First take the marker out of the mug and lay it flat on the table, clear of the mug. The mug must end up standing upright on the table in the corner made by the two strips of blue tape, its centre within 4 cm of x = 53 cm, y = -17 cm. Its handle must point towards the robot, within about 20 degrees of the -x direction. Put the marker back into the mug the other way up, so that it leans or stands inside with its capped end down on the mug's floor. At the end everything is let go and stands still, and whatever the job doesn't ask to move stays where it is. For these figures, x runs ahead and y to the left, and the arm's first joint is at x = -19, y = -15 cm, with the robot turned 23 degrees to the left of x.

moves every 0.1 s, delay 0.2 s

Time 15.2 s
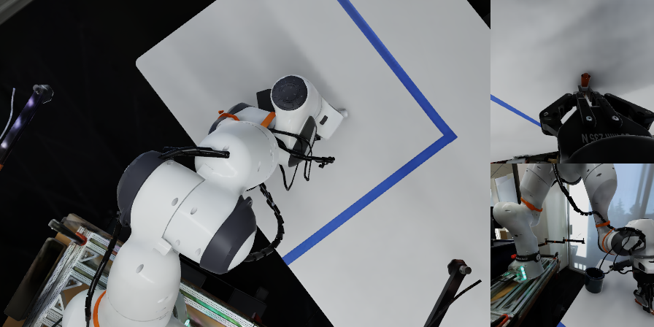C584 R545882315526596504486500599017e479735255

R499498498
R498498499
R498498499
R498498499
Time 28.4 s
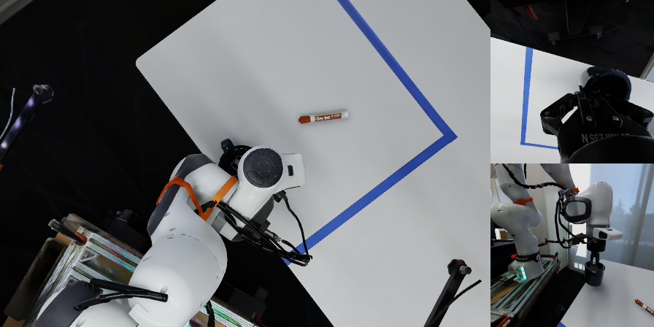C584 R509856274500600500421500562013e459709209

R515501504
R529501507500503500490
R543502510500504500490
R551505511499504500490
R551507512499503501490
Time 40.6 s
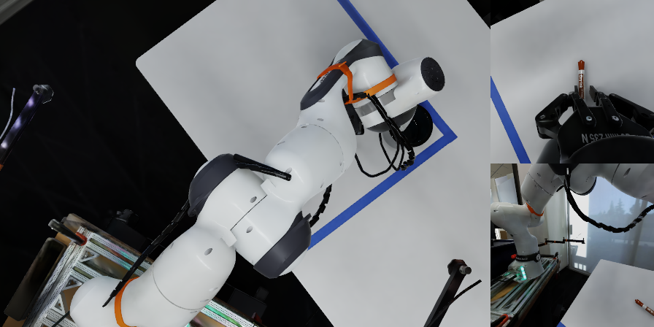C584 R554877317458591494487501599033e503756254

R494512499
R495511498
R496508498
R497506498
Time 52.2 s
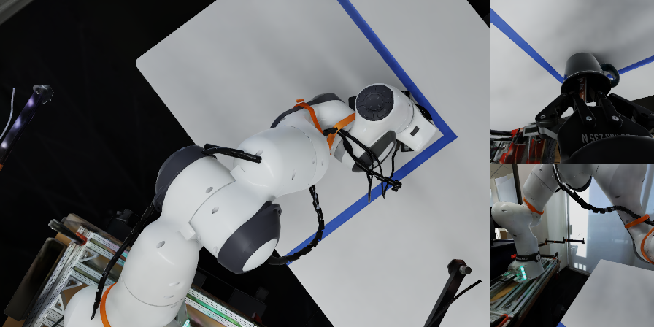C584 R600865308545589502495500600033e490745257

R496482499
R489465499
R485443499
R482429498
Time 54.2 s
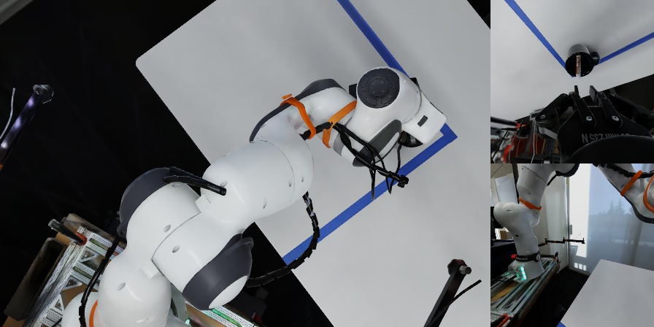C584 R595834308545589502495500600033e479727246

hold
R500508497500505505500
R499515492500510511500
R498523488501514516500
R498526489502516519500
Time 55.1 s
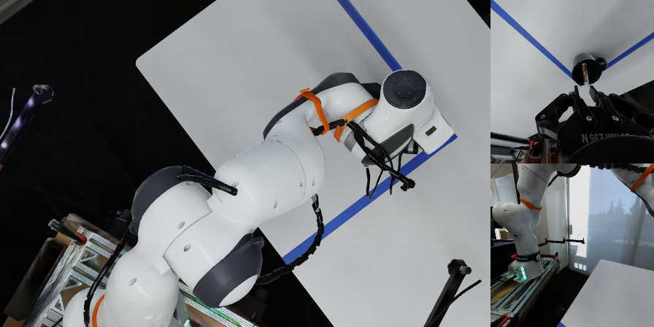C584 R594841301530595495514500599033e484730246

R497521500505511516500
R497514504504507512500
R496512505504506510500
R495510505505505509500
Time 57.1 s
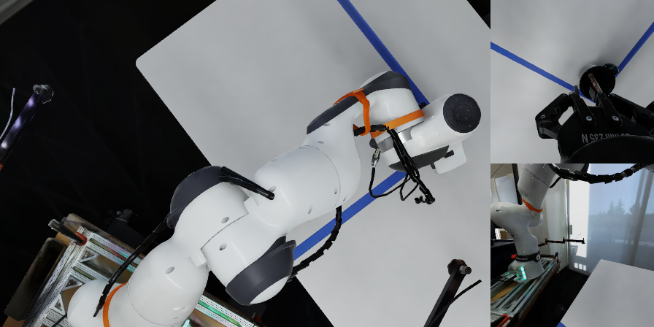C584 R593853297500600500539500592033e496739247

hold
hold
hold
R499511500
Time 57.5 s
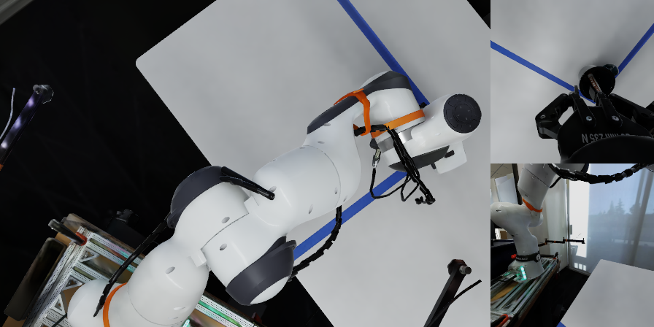C584 R593853297500600500538500593033e496739247

R499520500
R499524499
R501526499
R503523500
R503519500
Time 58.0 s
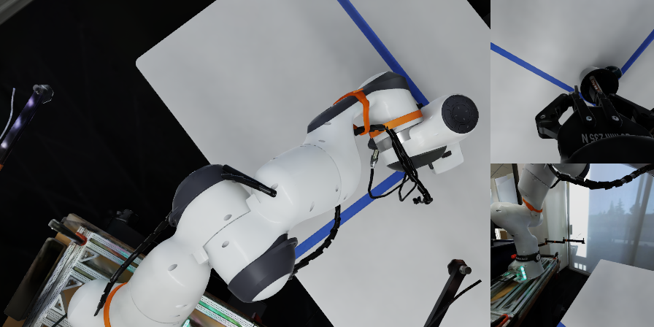C584 R592857297498600500538501593033e496740248

R504515501
R504513501
R504511501
R504511501
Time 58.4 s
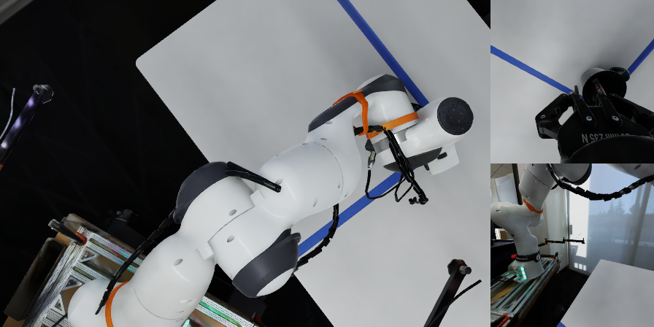C584 R591863297498600499538502593033e498743249

R504511501
R504509501
R504506501
R504504501
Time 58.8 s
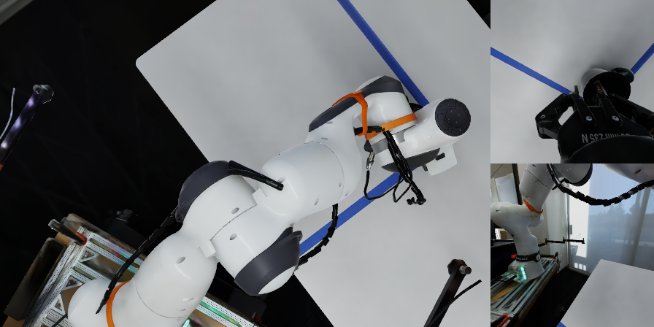C584 R591865297498600499538501593033e498744249

R504502501
R503501501
hold
hold
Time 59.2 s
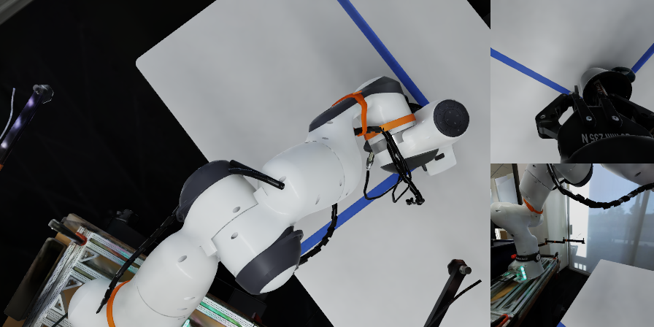C584 R592866297499600500538500593033e499745250

hold
hold
R498501499
R499500499
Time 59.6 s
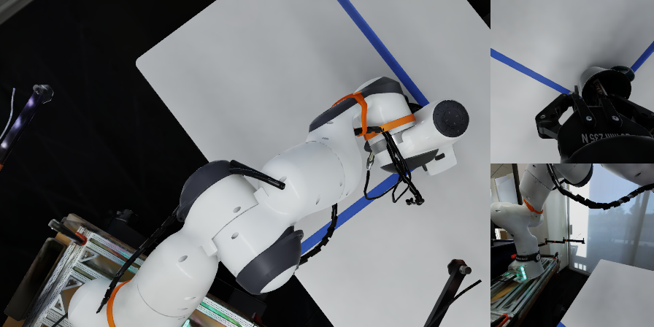C584 R593867298500600500538500593033e499745250

R499500499
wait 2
R499500499500501500467
R499500499500501500467
R499499499500500500470
R499499500500500500481
R498499499500500501488
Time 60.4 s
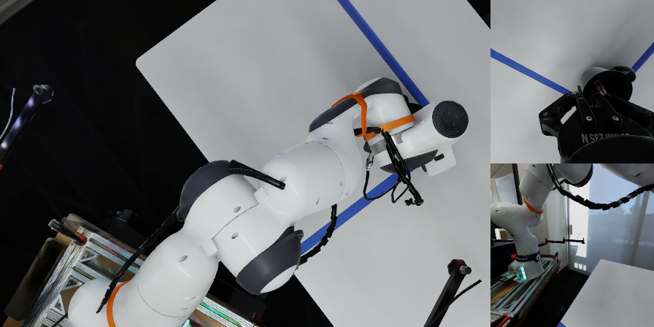C584 R593867297500600500538500593016e499745250

R498499499499500501488
R498499499499500501488
R498499499
R498499499
R498499499
R498499499
R498488500
R498477499
R500478500
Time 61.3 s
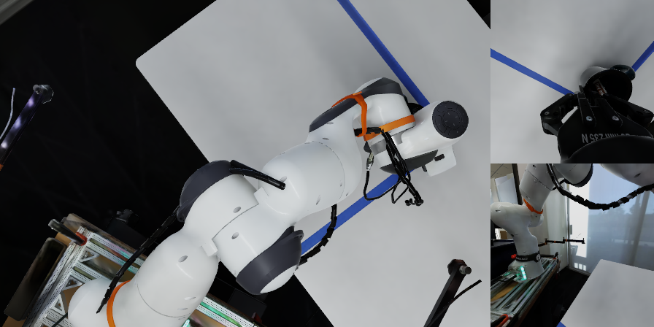C584 R593867297500600500538500593012e499745250

R504479501
R506481501
R507484501
R507485501
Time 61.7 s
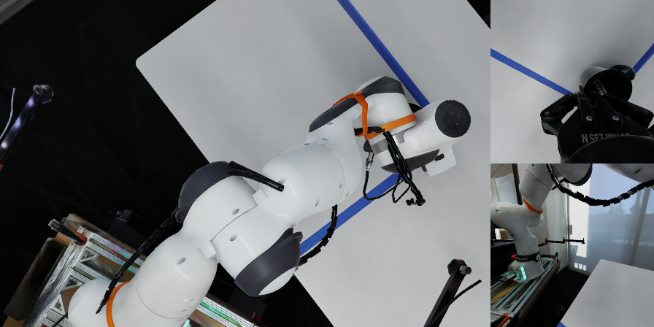C584 R591865297497600500538501593012e498744249

R506487501
R504490501
R502495501
hold
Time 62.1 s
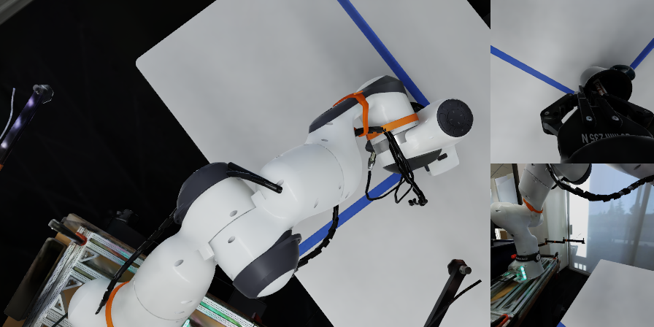C584 R592862297499600500537500593012e498743249

R500502500
R500503500
R501503500
R501503500
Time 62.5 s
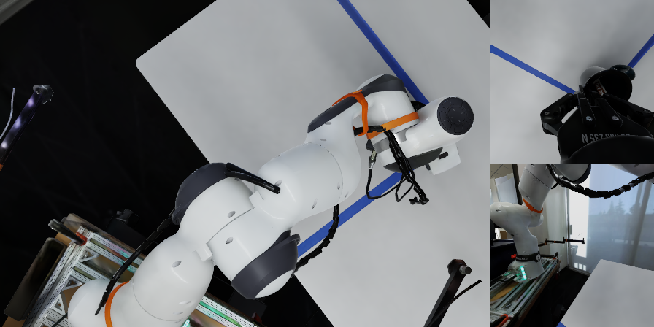C584 R592861297500600500538500593012e497742248

R501503500
R501503500
R501503500
R501502500
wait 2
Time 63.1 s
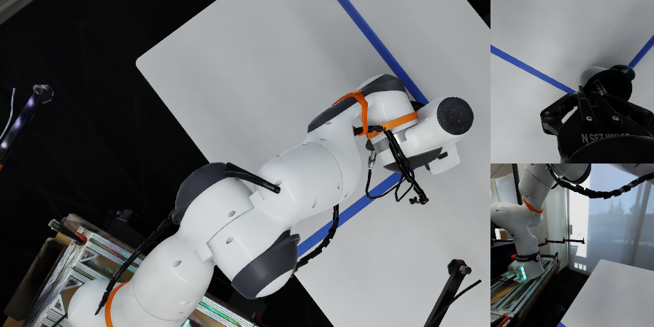C584 R592861297499600499538501593012e497742248

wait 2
R504500500501494499490
R506500499501488499490
R510500498501480500490
R513500498501475500490
R515500499502471500490
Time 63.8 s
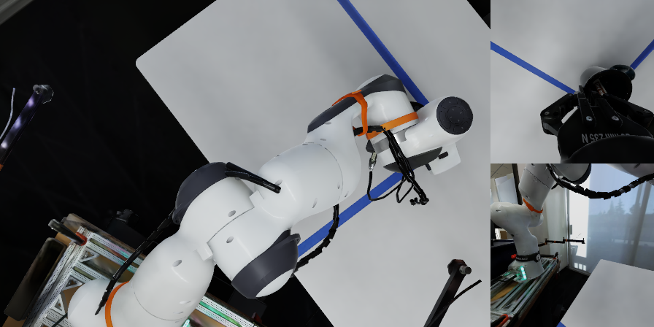C584 R592861297500600499533501594012e498742248

R515501501502470500490
R515501502502469501490
R514501504502469501490
R514501505502469501490
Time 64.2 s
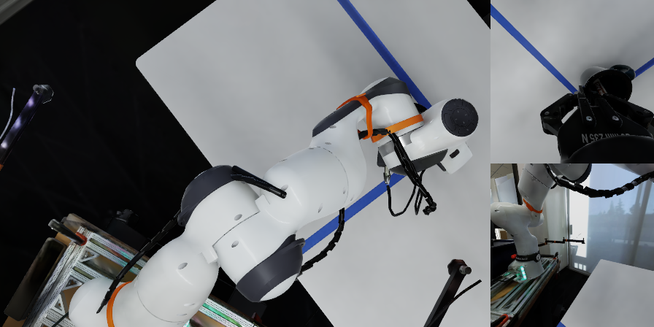C584 R595861295500600498508502600012e500743247

R513501505501469501490
R513501506501469502490
R512501507501469502490
R512501508501469502490
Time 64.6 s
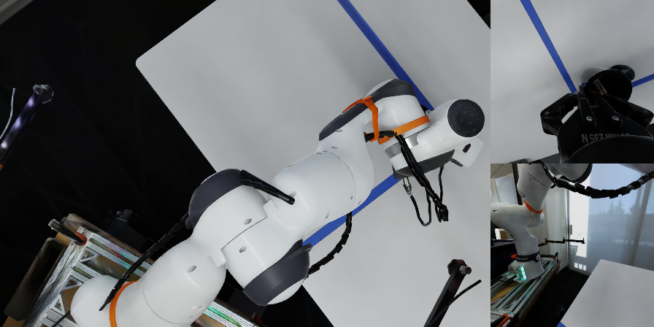C584 R599861296501600499479502598012e502745246

R512501508501469502490
R512501509501469502490
R511501510501469502490
R511501511502468502490
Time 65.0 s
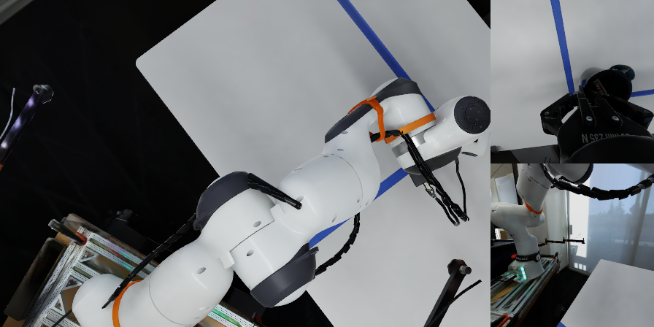C584 R602861297501600498451502587012e505747245

R510501511502468502490
R509501512502469502490
R509501512501469502490
R508502513501469502490
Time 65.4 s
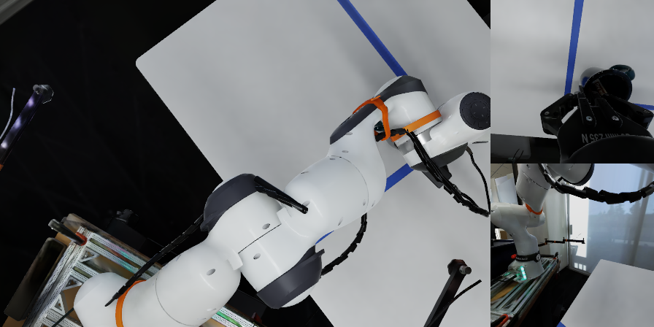C584 R605861299501600499428502569012e508750244

R508503514501469502490
R507504514501469502490
R506505514501468502490
R505506514502468502490
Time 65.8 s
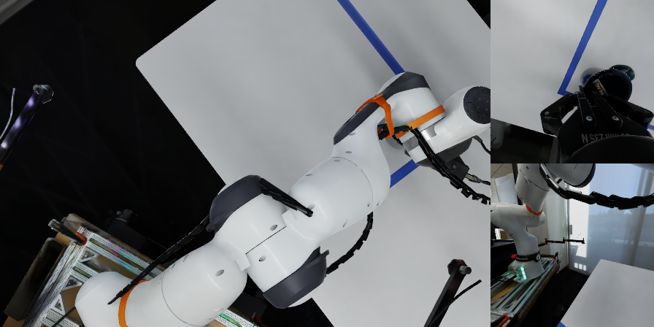C584 R607861302501600498411502546012e510753244

R505507514502469502490
R504505511502477502490
R503505510501481502490
R502506509501483502490
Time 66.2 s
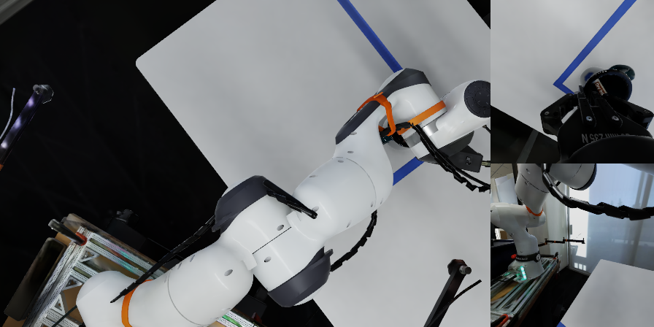C584 R608863305501600499402502519012e512756244

R501504508502487502490
R501506507502491502490
R501507505502494502490
R501508504502495502490
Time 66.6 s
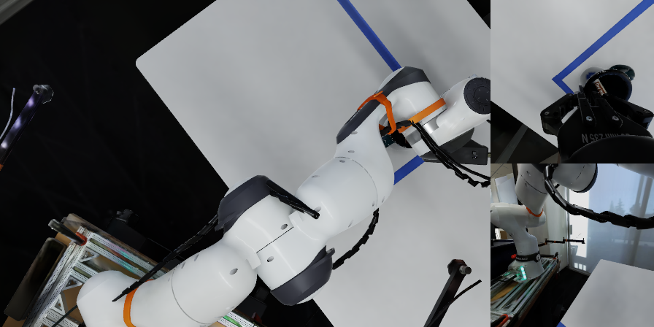C584 R608865307501600498400501505012e513759244

R501506504502496502490
R501503504502496501490
R501501505502497501490
R501501505502497501490
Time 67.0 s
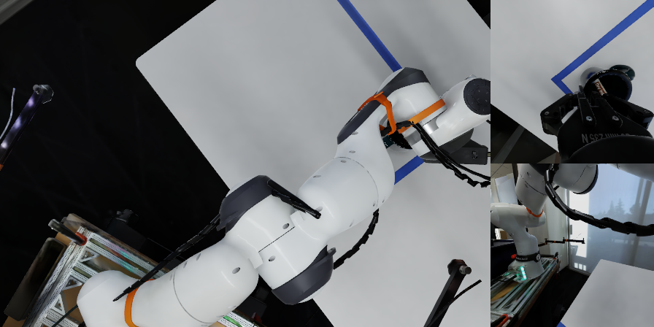C584 R608867306501600498400501504012e513760244

R501501505502497501490
R501501505502497501490
R501501504502497501490
R501501502
hold
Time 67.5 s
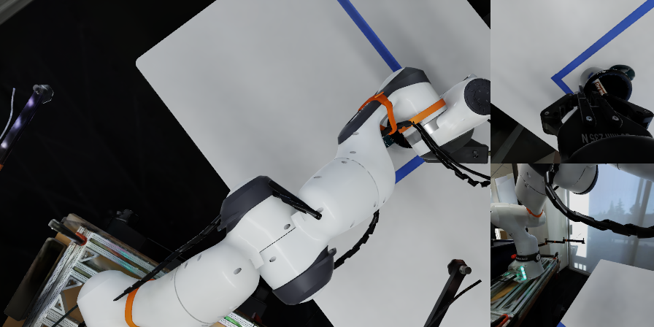C584 R608867307500600499400500502012e514761244

hold
hold
hold
hold
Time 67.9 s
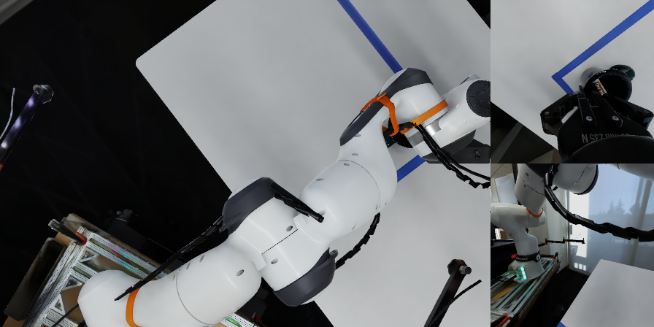C584 R609867308500600501400500501012e514761244

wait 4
R499500500499500500520
R499500500499500500520
R499500500499500500520
R499502499499500500511
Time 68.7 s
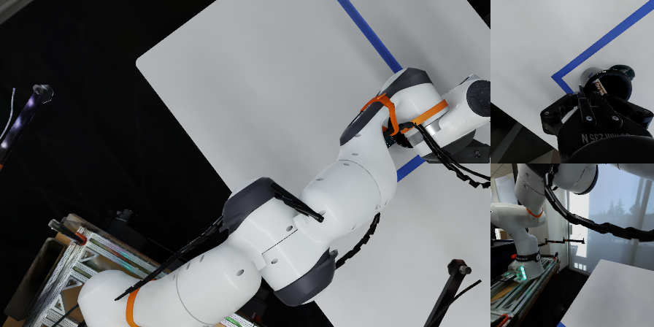C584 R609867308500600500400500500017e514761244

R499503499
R499504499
R499503499
R500503499
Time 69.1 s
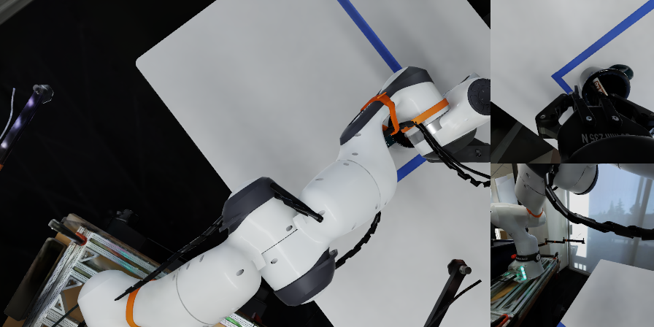C584 R608866308499600500400499500033e514761244

R500502499
hold
hold
hold
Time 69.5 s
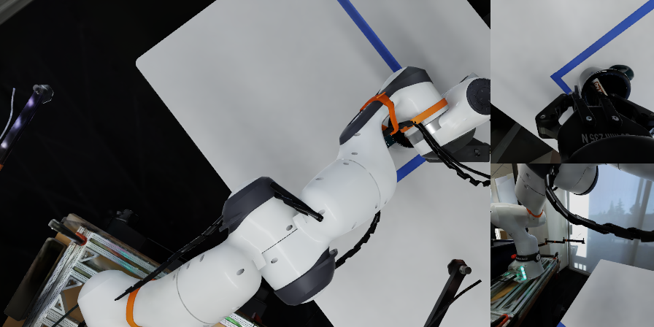C584 R608867308499600500400499500033e514762244

R501484499
R501468500
R500448500
R498432499
R496426498
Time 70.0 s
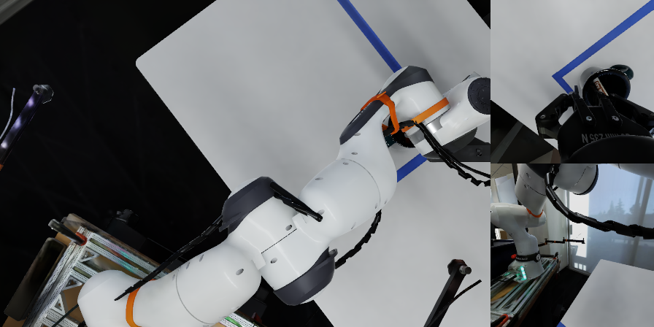C584 R609864308500600500400500500033e514760244

R495426497
R494449497
R495472497
R495491497
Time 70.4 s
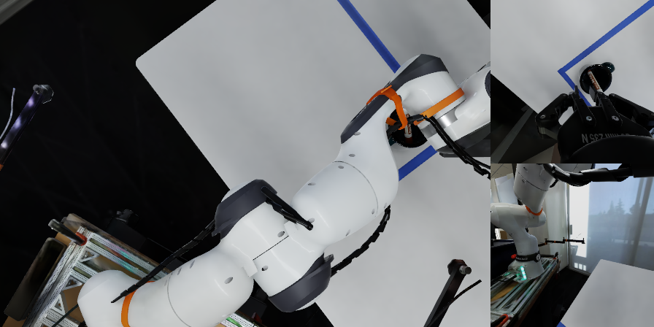C584 R610844308501600500400501500033e512754242

R496500498
R496502498
R496501498
R497501499
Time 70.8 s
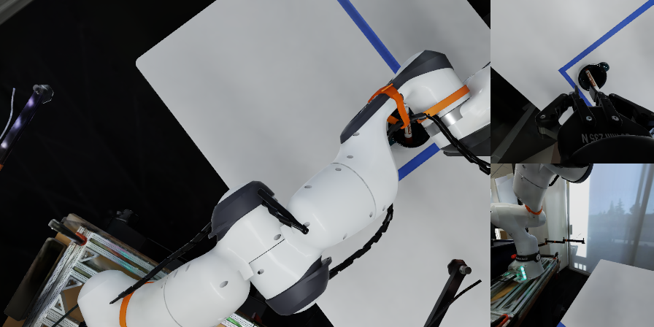C584 R609839308500600500400500500033e511751241

R498500499
R498500499
hold
hold
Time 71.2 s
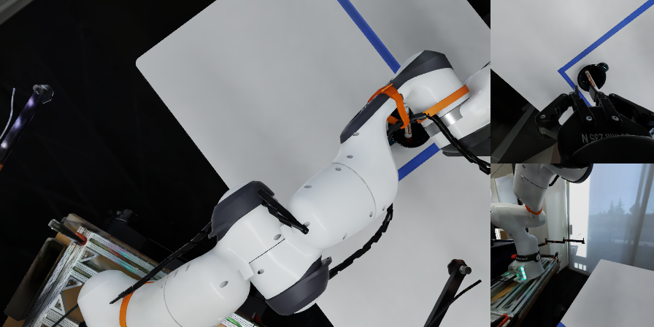C584 R609840308500600499400500500033e511751241

hold
hold
hold
hold
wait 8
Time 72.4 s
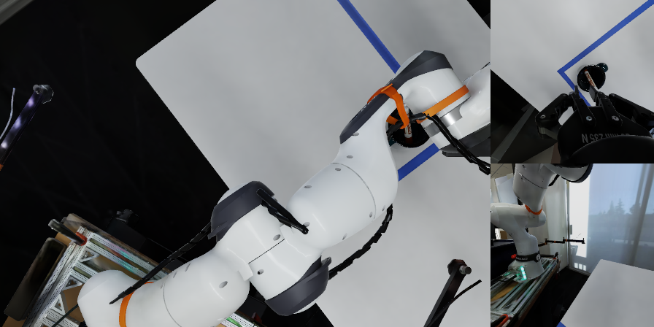C584 R608839308500600499400500500033e510751241

hold
hold
hold
hold
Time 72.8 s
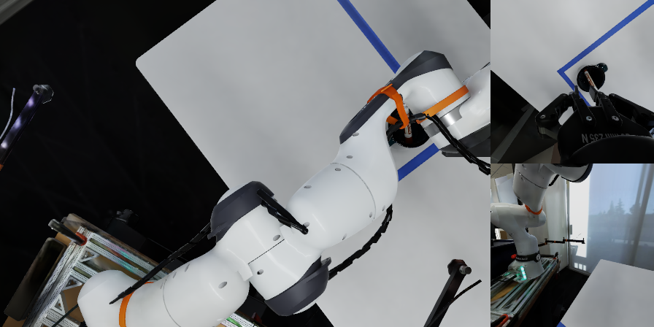C584 R608839307499600499400499500033e510751241

done
